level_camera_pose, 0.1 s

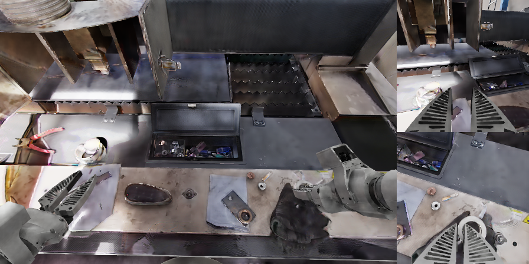R 290 546 184, -9 94 32, 96 0 27, 12. L -313 495 204, 22 34 91, 97 0 -24, 39. Camera 616, 0 81 59, 100 0 0
R573637296491594532596500527012 L422624301522534591597500476039

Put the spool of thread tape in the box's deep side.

R568636301490594533596500529006
